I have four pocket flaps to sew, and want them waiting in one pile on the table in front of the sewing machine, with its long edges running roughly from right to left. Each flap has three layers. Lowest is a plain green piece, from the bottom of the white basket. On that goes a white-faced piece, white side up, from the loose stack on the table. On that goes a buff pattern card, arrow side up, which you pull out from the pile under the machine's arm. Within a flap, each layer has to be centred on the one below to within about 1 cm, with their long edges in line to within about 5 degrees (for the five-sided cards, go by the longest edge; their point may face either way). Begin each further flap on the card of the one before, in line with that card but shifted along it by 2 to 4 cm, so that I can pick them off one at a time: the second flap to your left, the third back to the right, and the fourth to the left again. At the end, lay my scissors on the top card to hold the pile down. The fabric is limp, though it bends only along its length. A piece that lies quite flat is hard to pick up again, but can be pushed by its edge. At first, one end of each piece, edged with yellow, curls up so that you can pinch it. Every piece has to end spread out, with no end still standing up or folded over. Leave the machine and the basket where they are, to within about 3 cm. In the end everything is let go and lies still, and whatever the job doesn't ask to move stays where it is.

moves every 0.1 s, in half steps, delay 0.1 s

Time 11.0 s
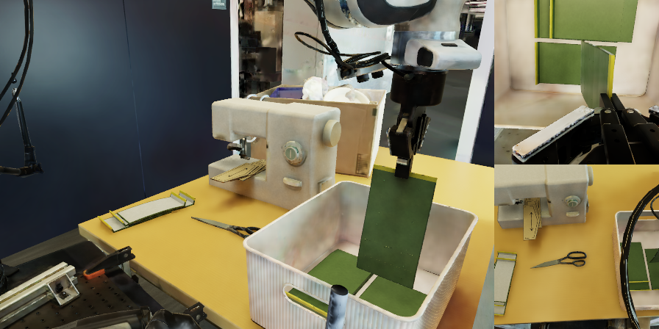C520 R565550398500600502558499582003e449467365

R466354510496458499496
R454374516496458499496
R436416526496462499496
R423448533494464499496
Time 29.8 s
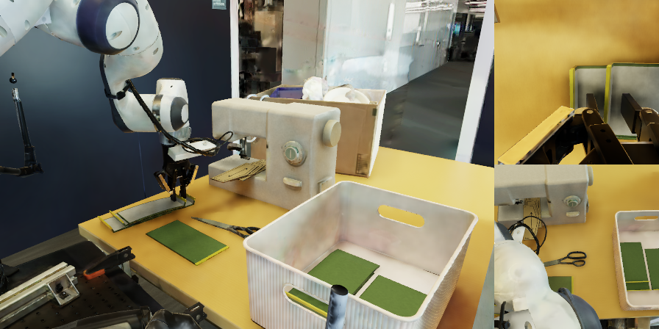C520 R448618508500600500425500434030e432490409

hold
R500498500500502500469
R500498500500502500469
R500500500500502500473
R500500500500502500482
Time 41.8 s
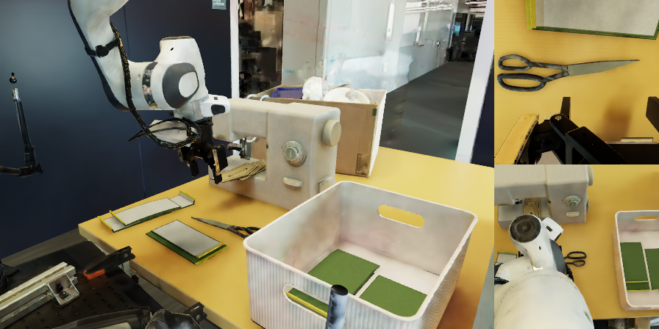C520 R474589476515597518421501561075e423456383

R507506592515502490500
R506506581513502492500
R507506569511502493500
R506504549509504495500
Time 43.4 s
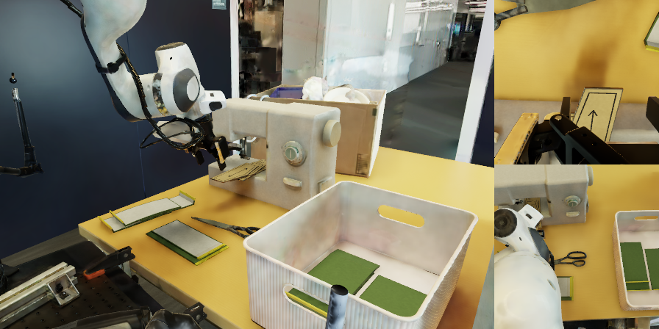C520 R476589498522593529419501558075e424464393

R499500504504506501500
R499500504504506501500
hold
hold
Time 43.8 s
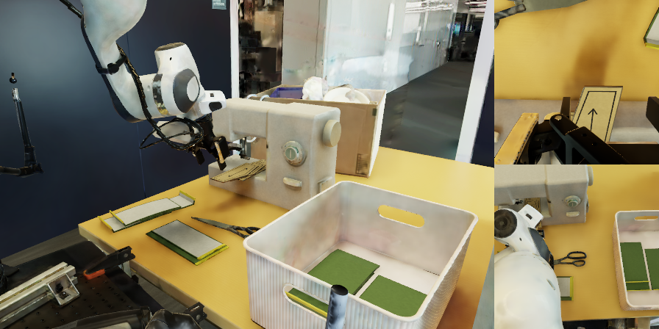C520 R476589498522593530420500560075e424464394

hold
hold
hold
hold
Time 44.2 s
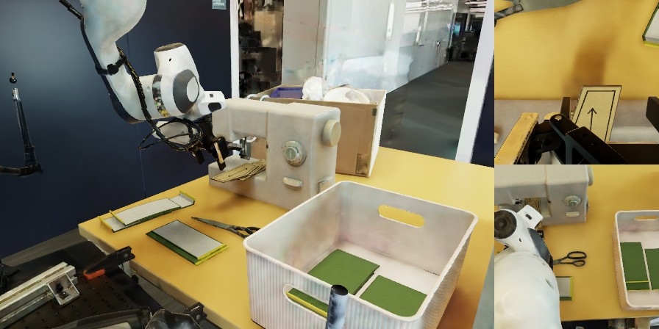C520 R476589499523593530420500560075e424464394

hold
hold
R505518507
R508534513
R510536515
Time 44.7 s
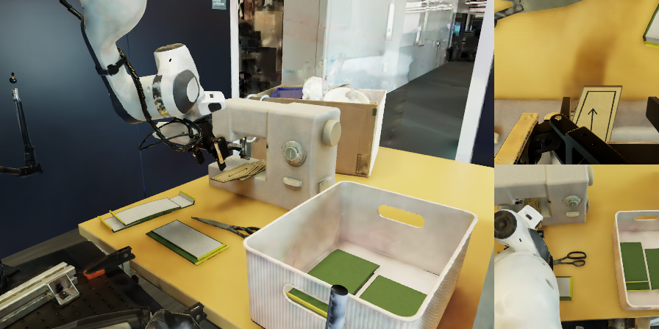C520 R476591499523593530420500560075e424465395

R513540522
R515536524
R515532524
R515528524
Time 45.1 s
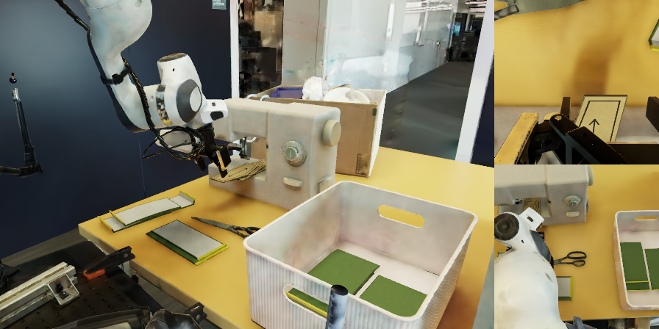C520 R477596500522593530420500560075e425469397

R512520520
R512516518
R512514518
R512514518
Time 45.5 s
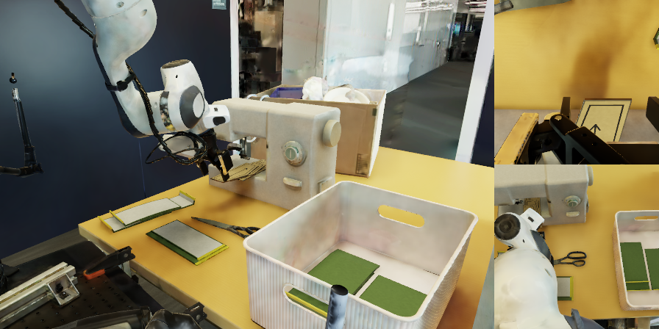C520 R478599502522593530420500560075e427472400

R512516518
R510516515
R508512513
R507506511
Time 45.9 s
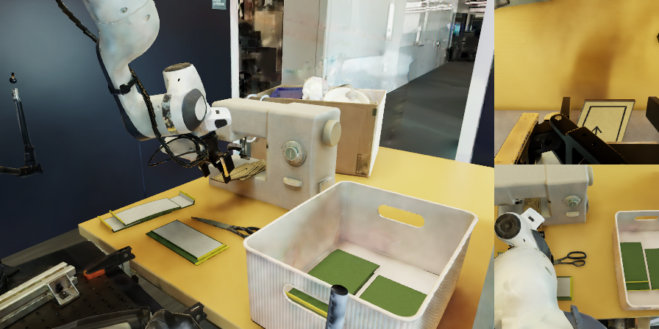C520 R479601503522593530420500560075e427473401

R507502509
R505500507
R505500507
R503500504
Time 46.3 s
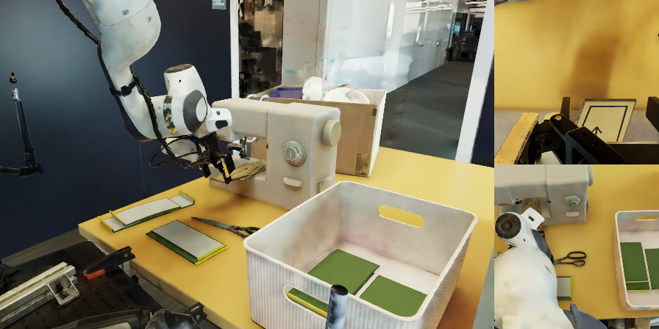C520 R479601504523593530420500560075e428474401

R502502502
hold
hold
hold
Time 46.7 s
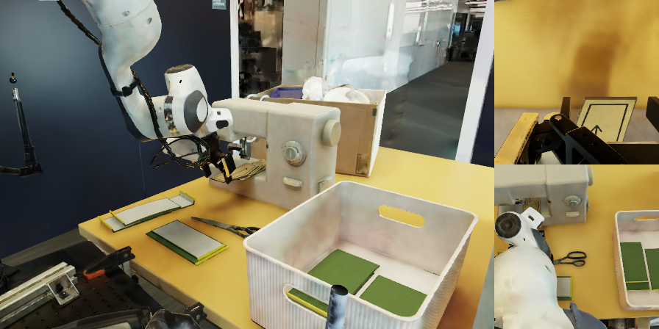C520 R480602504523593530420500560075e428475402

hold
hold
R500498500498500500460
R500500500498500500460
R500500498498500500460
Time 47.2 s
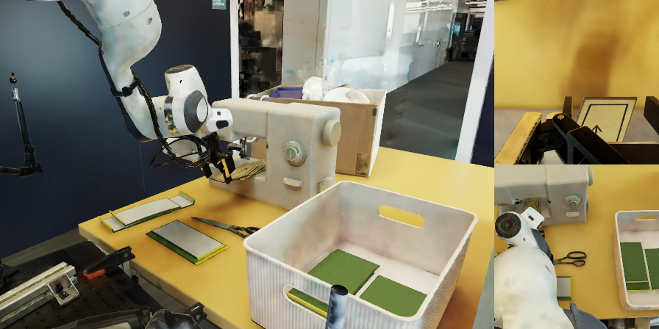C520 R480602505523593530420500560062e428475402

R500500498498500500460
R501500496498500500460
R501500496498500500460
R501500496498500500460
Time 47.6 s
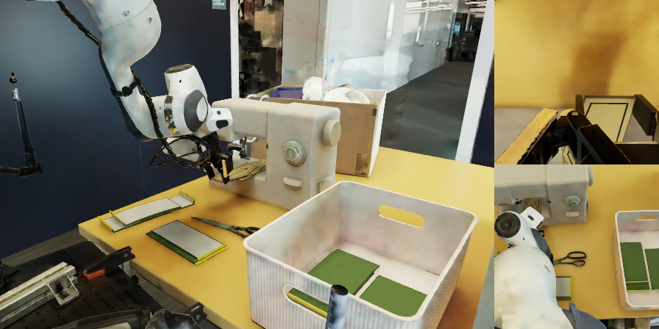C520 R480601505523593530420500560052e427475402

R501502496
R500502498
R500502498
R498502498
R493492489
R488484482
R473482462
R457480440
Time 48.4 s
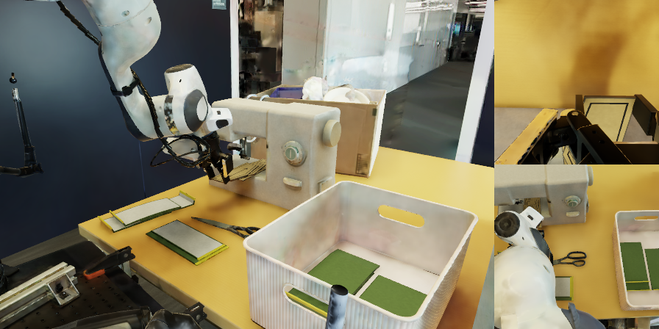C520 R480601504523593529420501560052e427474401

R444480418502494502490
R435480405504488502490
R438480401504486502490
R454482401504472502490
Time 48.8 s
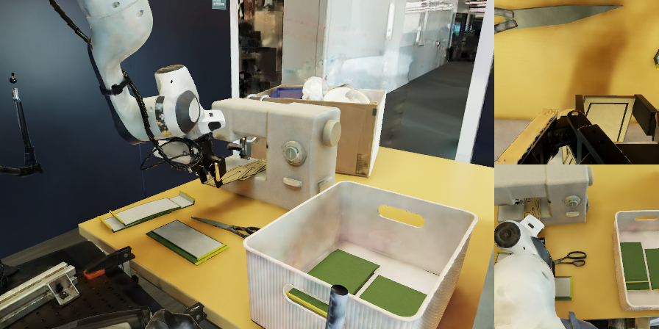C520 R473602494522593529418501557052e426469397

R471484408504460501490
R485488415504450501490
R494490423504444501490
R497490429506442501490
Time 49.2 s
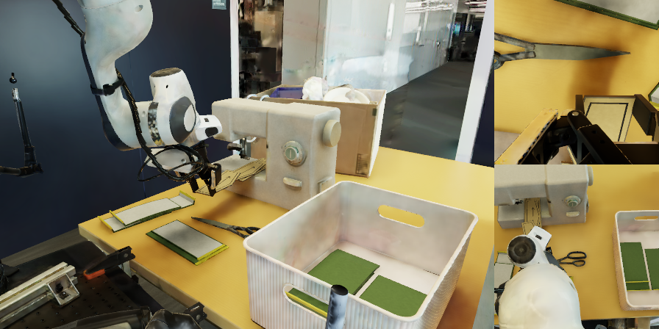C520 R471603482515594531408501540052e431465389

R496490435506442501490
R495492441506442501460
R495496445506442501462
R496500449506440501469
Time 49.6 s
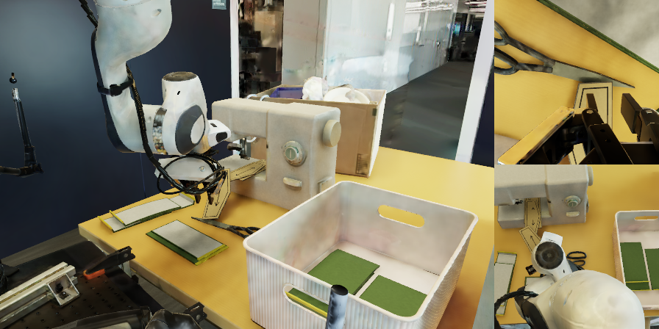C520 R472604471505594533401500513021e441465377

R500500500500500500479
R500500500500500500488
R492494517
R491484523
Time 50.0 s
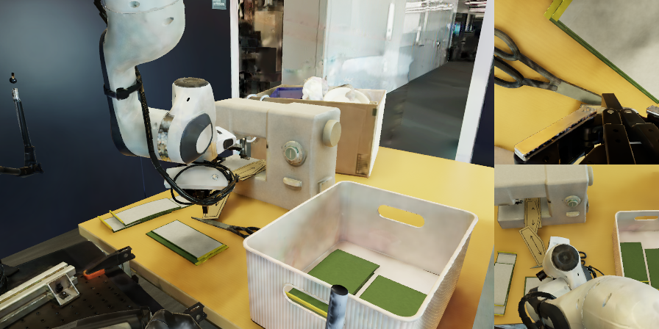C520 R472607466501595531400499505000e445466372

R500482516
R507484509
R509484507
R507484509
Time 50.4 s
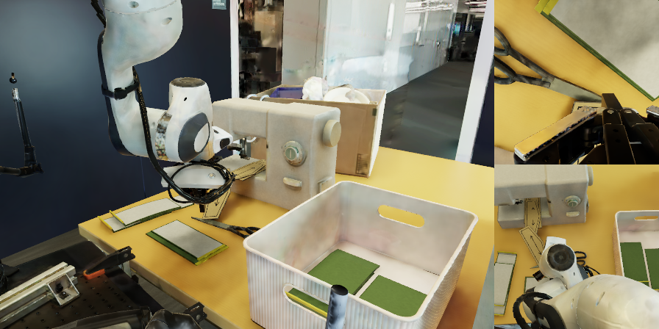C520 R471607467501595531400500505000e445466373

R505484509
R501486506
R499488504
R498492502
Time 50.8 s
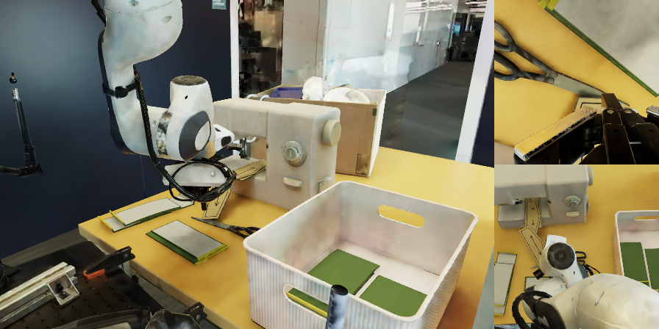C520 R472605468502595532400500506000e444466373

R498496500
R496498498
R497500496
R497502496
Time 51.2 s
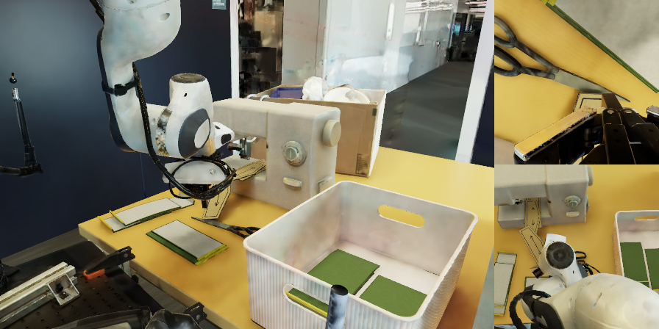C520 R472604469502595532400500506000e444465373

R497502496
R499500496
hold
hold
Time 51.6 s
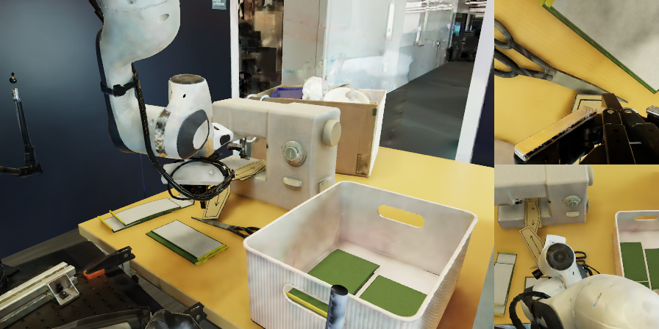C520 R472605468502595533400500506000e444465373

hold
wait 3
R505496521505504495540
R509490541509510489540
R512486564512516481540
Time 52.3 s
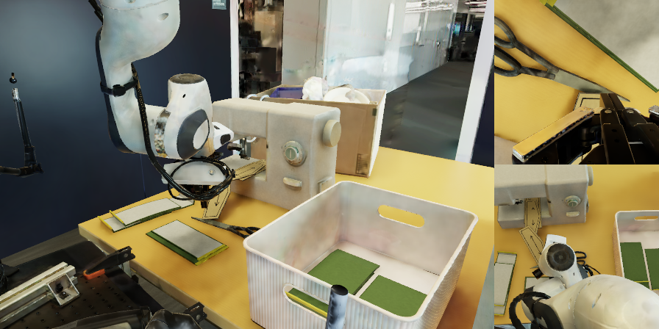C520 R473604469505594535400502508012e441465376

R512482582513518477540
R505484569508512483540
R506484567508512485540
R513488558508512485540
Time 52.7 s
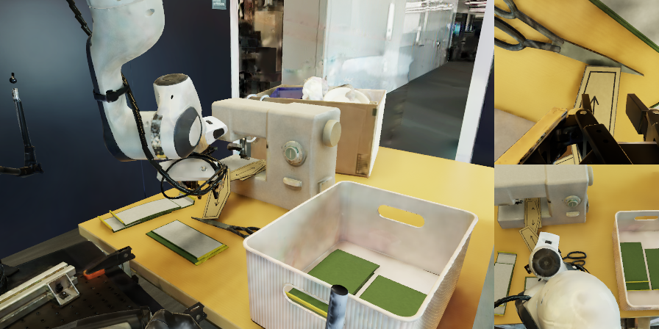C520 R474601479516590540402510517049e432464386

R520496551508512485539
R511504540505508489530
R507508539503508490520
R508514535501506492511
